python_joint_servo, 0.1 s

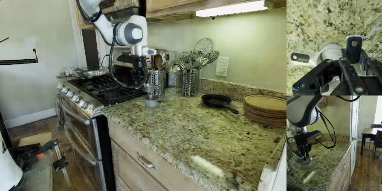R joints 14 25 9 -105 -5 131 11, 594 240 117, -1 1 -100, -23 97 1, 27. Camera 218 -497 365, 44 83 -34, 88 -48 -3
arm.servo_j([0.236, 0.441, 0.160, -1.838, -0.091, 2.280, 0.199])
arm.gripper.move(0.027)

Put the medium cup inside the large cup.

arm.servo_j([0.238, 0.445, 0.159, -1.812, -0.086, 2.234, 0.212])
arm.gripper.move(0.000)
